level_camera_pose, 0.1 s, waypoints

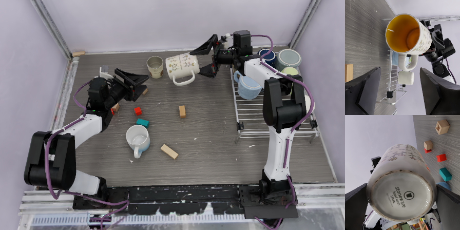R 58 733 661, -90 28 34, 22 96 -20, 87. L -143 728 564, 56 19 81, 24 -97 6, 56. Camera 942, -4 87 50, 100 5 0
R515683415410528534522596480087 L464682391556519581524403506056

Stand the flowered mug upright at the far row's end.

R509675416406515532511598486046 L467673397562498579510401489056
